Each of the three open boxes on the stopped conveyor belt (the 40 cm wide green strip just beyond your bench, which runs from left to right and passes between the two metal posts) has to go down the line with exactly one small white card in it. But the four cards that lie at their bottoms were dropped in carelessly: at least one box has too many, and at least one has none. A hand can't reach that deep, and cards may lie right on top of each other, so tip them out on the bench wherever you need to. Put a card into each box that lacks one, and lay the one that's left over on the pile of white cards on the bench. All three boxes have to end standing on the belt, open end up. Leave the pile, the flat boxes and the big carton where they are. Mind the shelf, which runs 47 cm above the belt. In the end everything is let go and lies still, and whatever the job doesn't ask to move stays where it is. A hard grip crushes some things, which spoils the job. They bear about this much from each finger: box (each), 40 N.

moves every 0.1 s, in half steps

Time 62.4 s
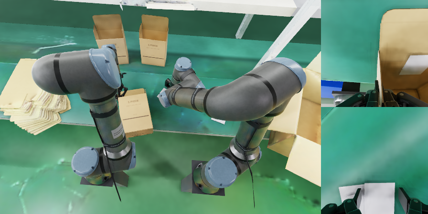C561 R525735403492599507574511433067 L445725380513571431598500519003

hold
R498500501500500500479
R498500501500500500479
R498500501500500500479
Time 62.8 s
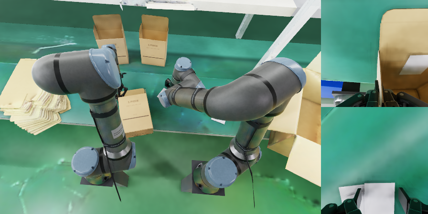C561 R525735403492599508574511433062 L445725380513571431598500519003

hold
R500500500500500500488
R500500500500500500494
R500500500500500500494
R500500500500500500494
R500492500 L510490505504500501497
R500482500 L517480510511502501497
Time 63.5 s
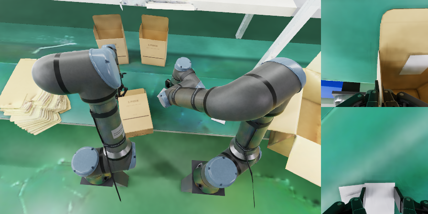C561 R525735403492599507574511433052 L445724380513571431598500519003

R511454495500494500490 L544448523524502504497
R522426490500490500490 L564422534537504506497
R566426471499470498490 L590390545550506508497
R609434452498452494490 L607368555561508510497
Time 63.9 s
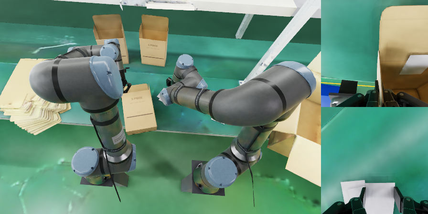C561 R528728402493599507577510437052 L452716384510580441599500517003

R648450435498436492490 L626358562567508510497
R673466421497426490490 L638352569574510510497
R686474415497422490490 L653358575576510510497
R693480411497418490490 L661366576577510509497
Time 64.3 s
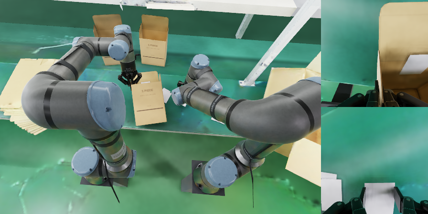C561 R547723394495600504592507461052 L468700392504594466599500513003

R695482411497418490490 L673380579579512508497
R697484410497416490490 L679392582579512508497
R685484414497422490490 L688404583581512506497
R674486419495426491490 L693412584582512503497
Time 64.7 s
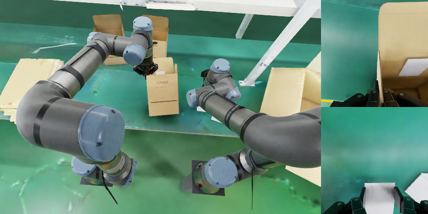C561 R567721385497600502600503490052 L486688401500600494600501509003

R641488433496440493490 L698424587582512503497
R610490448496454495490 L699434591582512502497
R573494464499470496490 L700450597580512502497
R543496477499482498490 L700460601579512500497
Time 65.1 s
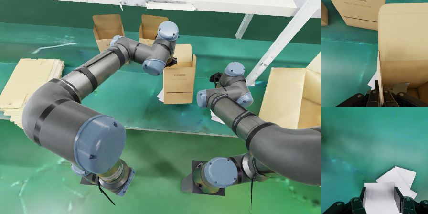C561 R584720377500600500599500515052 L512679413499595532600500503003

R523498487499490498490 L695474613575510499497
R512500492 L691484620572510498497
R507500494 L673496638564508498497
R505500496 L656504653556508499497
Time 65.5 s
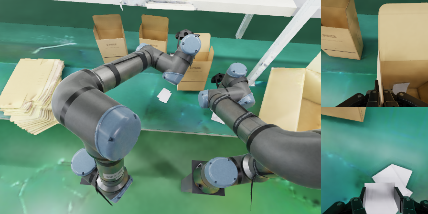C561 R586720376501600500598499519052 L535676428501581559600500498003

R503500497 L621512674541506499497
L588516691529504500497
L558522702517502501497
L535524708511502501497
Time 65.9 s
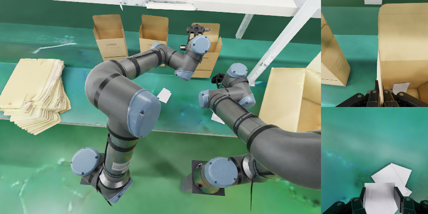C561 R587720376501600500598499519052 L547678450503572569600500496003

L519532669
L510538628
L504536580
L501532548
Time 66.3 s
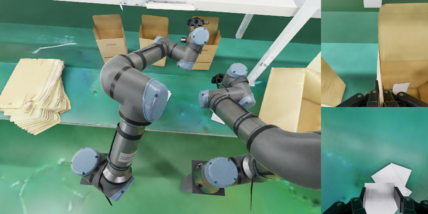C561 R587720376501600500598499519052 L549681467503571571600500496003

L499522527
L498514515
L498508509
L499506504
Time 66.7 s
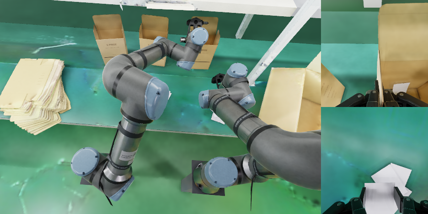C561 R587720376501600500598499519052 L549683469503570571600500496003

L499504502
hold
hold
hold
hold
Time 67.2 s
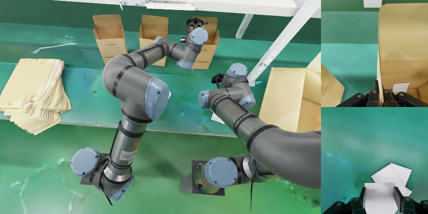C561 R587720376501600500598499519052 L549684469503570571600500496003

L499498498500500500537
L499498498500500500537
L500490492500500500537
L500482485500500500537
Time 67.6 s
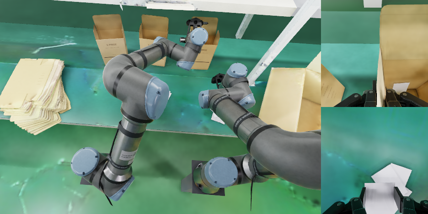C561 R587720376501600500598499519052 L549684469503570571600500496011

L498460465500500500529
L497440447500500500515
L481436406
L465440371
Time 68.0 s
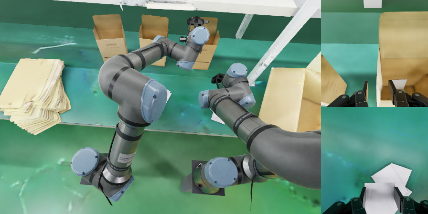C561 R587720376501600500598499519052 L548678463503570571600501496040

L419456376500502500500
L375470392500504500500
L336482430499506498500
L310490463500508500500
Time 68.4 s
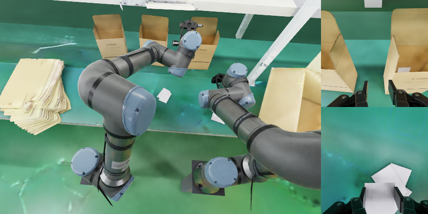C561 R587720376501600500598499519052 L535674451504571571600500494040

L296496486500510500500
L288498500500510500500
L285498505500510500500
L282498510500510500500
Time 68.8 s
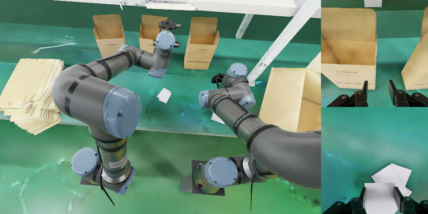C561 R587720376501600500598499519052 L510674450506571570600500490040

L285498518500510500500
L285500526500510500500
L309500551500508500500
L332500573502506499500
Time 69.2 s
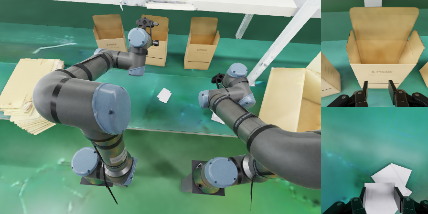C561 R587720376501600500598499519052 L485674454509571570599500487040

L376498575
L413498573
L447498555
L471500535
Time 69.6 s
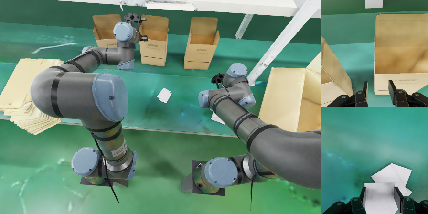C561 R587720376501600500598499519052 L473673462510570570599500485040

L485500519
L493502510
L495500505
L499500502
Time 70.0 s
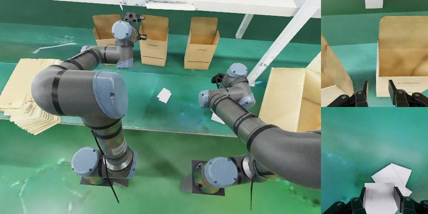C561 R587720376501600500598499519052 L472673464510570570599500485040

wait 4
L503502510
L504504520
L509508547
L512514571
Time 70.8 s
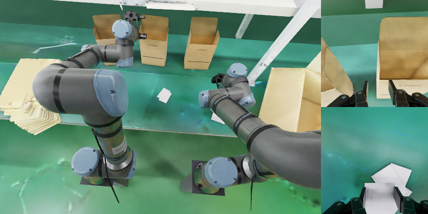C561 R587720376501600500598499519052 L472674466510570570599500485040

L516532585500500500491
L516550591500500500491
L514558579500500500479
L513558567500500500479
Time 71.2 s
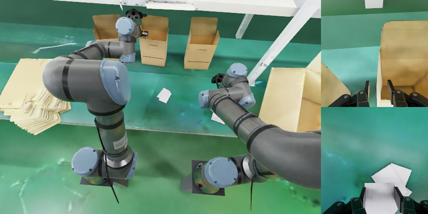C561 R587720376501600500598499519052 L473679476510571570599500485033

L509546547500500500480
L507534531500500500484
L504520520500500500475
L503510512500500500481
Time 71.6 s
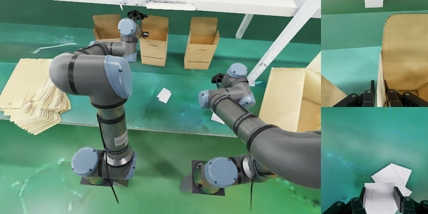C561 R587720376501600500598499519052 L474684481510571570599500485016

L502502506500500500483
L502498501500500500485
L502498501500500500493
hold
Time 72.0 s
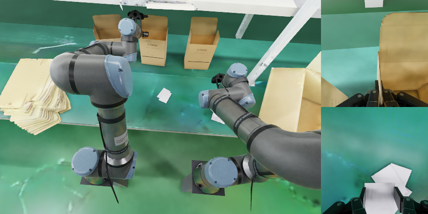C561 R587720376501600500598499519052 L474684482510571570599500485003

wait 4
L498494494
L499486488
L494474450
L490462413
L484464363
L477466326
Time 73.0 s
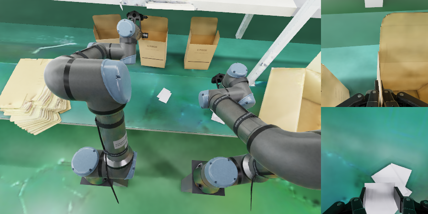C561 R587720376501600500598499519052 L474680473510571570599500485003

L469470297488498501497
L462472280476494503497
L452480275452490506497
L443486273431484507497
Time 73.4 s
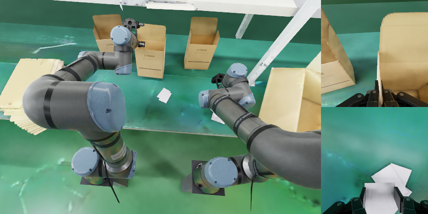C561 R587720376501600500598499519052 L470676448508577563599500487003

L435506288412480506497
L431522301400478508497
R485498506 L427542319393476506497
R471496515 L427560332390474502497
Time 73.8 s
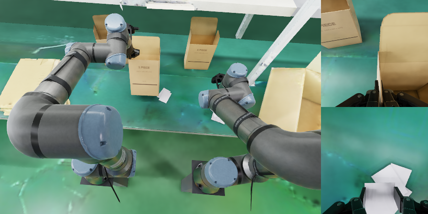C561 R586719376501600500598499519052 L462680424502596529600499496003

R429490535 L428582342387474499497
R393484554 L429602348387474497497
R354480573 L432620349386476493497
R325476586 L434634348385476491497
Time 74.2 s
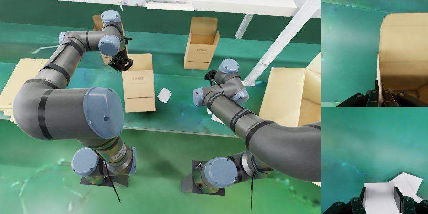C561 R575718382501600500598499519052 L453692406502598482600499507003

R307474595 L438644349388478488497
R295472598 L442650350390478486497
R289472600 L460642374411482488497
R287472600 L474634395433486490497
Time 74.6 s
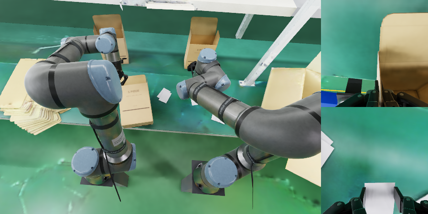C561 R555715392501600500598499519052 L447708391509583445599500515003

R287472600 L487610425457492494497
R286472601 L496590443474496495497
R295474598 L500564463484498496497
R304476594 L501544475491498498497
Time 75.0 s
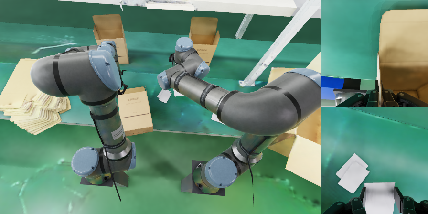C561 R527711406501600500598499519052 L445721382513572431598500518003

R339480575 L500526485496500499537
R373486559 L500514492498500499537
R415492539 L501508496500500500537
R448496523 L499504496500500500537
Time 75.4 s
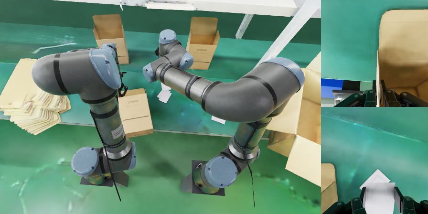C561 R511709414501600500598499519052 L445723381513571431598500519018

R472498512 L499502498500500500529
R485500506 L499502498500500500515
R492500502
hold
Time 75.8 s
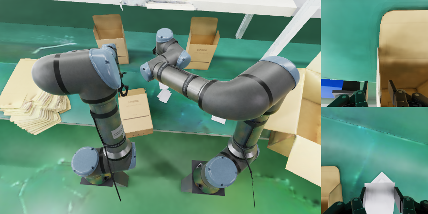C561 R508709415501600500598499519052 L445724380513571431598500519040

hold
hold
hold
hold
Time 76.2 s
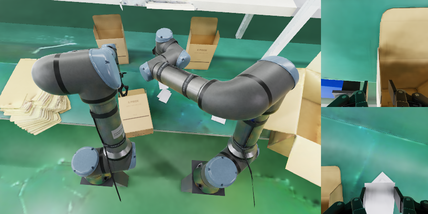C561 R508709415501600500598499519052 L445724380513571431598500519040

L499488511
L495480520
R488498501 L490452551
R471494502496500499490 L485428577
R427488506491500498490 L455412590
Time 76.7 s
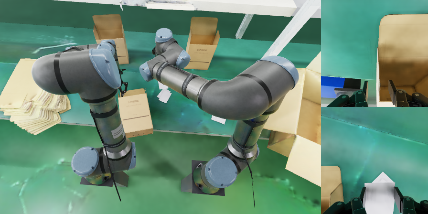C561 R507709415501600499598499519052 L444719385513571431598500519040

R384482510485500498490 L428402596
R341484510480500497490 L385424564
R309488507478500496490 L353446530
R290500502476500495490 L360470505
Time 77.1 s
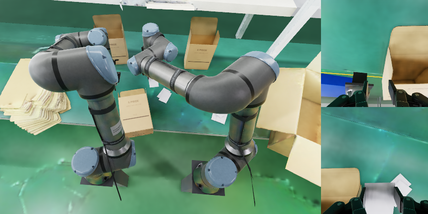C561 R493707416502600493598500519052 L435710394513571431598500519040

R280510496474500495490 L377484492
R311550479469500494490 L416492491
R344586464465500493490 L448494494
R397614453465500493490 L472496496
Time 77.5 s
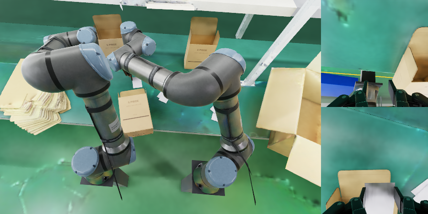C561 R467711414504598480598500519052 L421708393513571431598500519040

R438630445465500493490 L487498498
R468614453471500494490 L494498500
R486594460477500494490
R494562473484500496490
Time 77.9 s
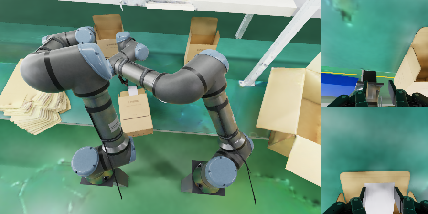C561 R462725409507594468598499519052 L419708393513571431598500519040

R498538484491500498490
R498520492
R497510497
R498506499
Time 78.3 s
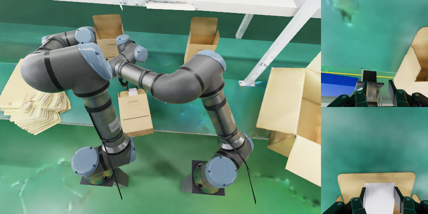C561 R461728407507593465598499519052 L419708392513571431598500519040

R499504498
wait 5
R501502489498500499490
R503502480496500499490
R504508449487500498490
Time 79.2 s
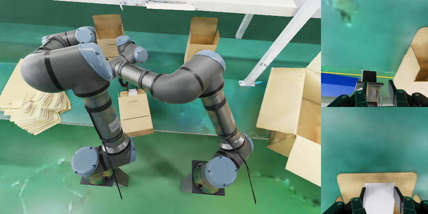C561 R461729406507593464598499519052 L420708393513571431598500519040

R508512421480498495490
R511512407480498495490
R514512402480498497490
R512508419487498498490
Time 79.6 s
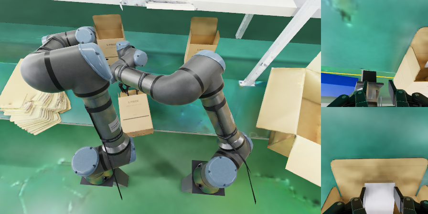C561 R463731396509590457598499520052 L420708393513571431598500519040

R511506437491500498490
R507502460496500499514
R504498478498500499511
R501496489498500501511
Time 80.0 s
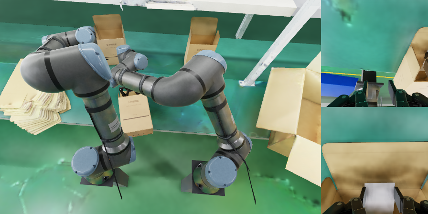C561 R464732390510588454598499520052 L420708393513571431598500519040

R499496496500500500511
R499496498500500500509
R500496500
R500496500
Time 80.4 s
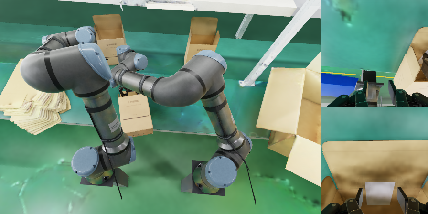C561 R464732389510588454598499520063 L420708393513571431598500519040

R500496500
hold
hold
R499494511
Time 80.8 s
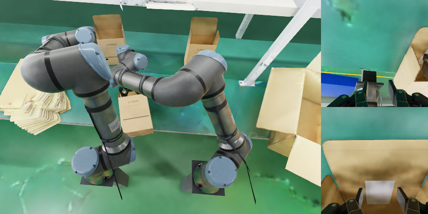C561 R464732389510588454598499520063 L420708393513571431598500519040

R497490520
R492474550507500502500
R488462581513500502500
R499446619533500507500
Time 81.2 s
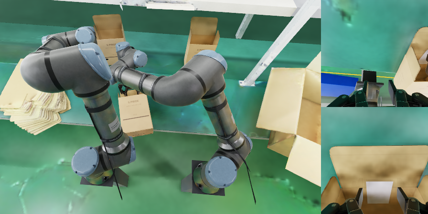C561 R463728394510590456598499520063 L420708393513571431598500519040

R512432651551500510500
R566438643558500513505 L520500503
R614444630560500512505 L541500507
R662464593553510510508 L590500516
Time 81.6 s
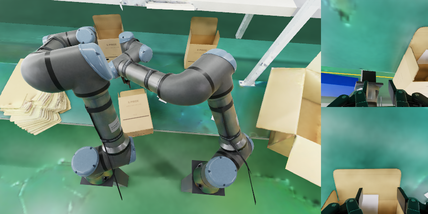C561 R469721411506597477598499520064 L421708393513571431598500518040

R693480563546518508508 L634500526
R707494520539546505506 L639500527
R712506485532570503500 L630498525
R701514455524592504500 L592498517
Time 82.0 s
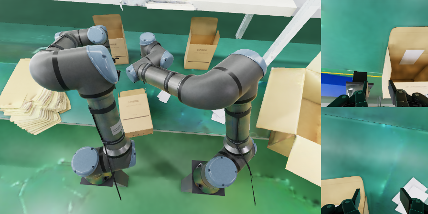C561 R492720415501600493600499504071 L436708396513571430598500518040

R687518434520606503500 L560498512
R650518436514594504500 L533498507
R615516444509578504500 L516498506
R576512461505552503500 L507498504
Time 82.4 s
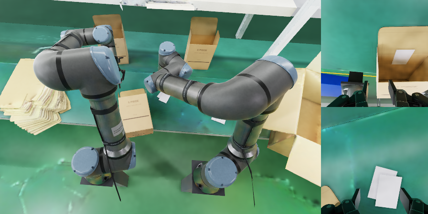C561 R511722408498600500594502466071 L442708397513571430598500518040

R545508477502532501500 L505498503
R526504488502516501500
R513502494500508500500
R506502498
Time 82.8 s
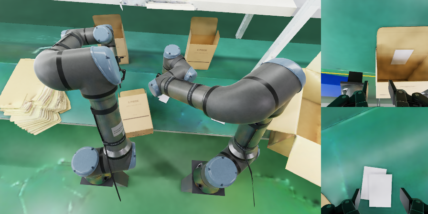C561 R515722406498600501590502457071 L442708397513571431598500519040

hold
hold
hold
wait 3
R500518500 L500510492
